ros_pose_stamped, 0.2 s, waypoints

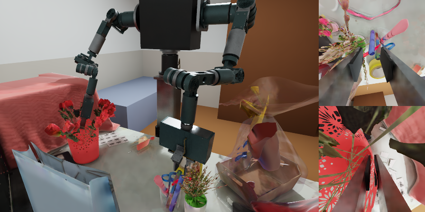R 529 -246 142, 29 -17 -94, -64 -77 -6, 5. L 618 345 179, -6 -8 -99, -5 -99 9, 28. Base. Head 0 58. Camera 1079 535 569, -81 -48 -34, -51 86 0
right_pose: {position: {x: 0.5291, y: -0.2463, z: 0.1418}, orientation: {x: 0.925, y: -0.341, z: 0.166, w: 0.031}}
right_gripper: {position: 0.0050}
left_pose: {position: {x: 0.6182, y: 0.3454, z: 0.1787}, orientation: {x: 0.998, y: -0.027, z: -0.030, w: 0.043}}
left_gripper: {position: 0.0283}
base: {forward: 0.0000, left: 0.0000, turn_left: 0.000}
head: {pan: 0.000, tilt: 1.012}

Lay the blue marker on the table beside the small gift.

right_pose: {position: {x: 0.5289, y: -0.2465, z: 0.1419}, orientation: {x: 0.925, y: -0.341, z: 0.166, w: 0.031}}
right_gripper: {position: 0.0000}
left_pose: {position: {x: 0.6174, y: 0.3449, z: 0.1667}, orientation: {x: 0.998, y: -0.031, z: -0.029, w: 0.045}}
base: {forward: -0.0002, left: 0.0001, turn_left: 0.000}
head: {pan: 0.000, tilt: 1.011}
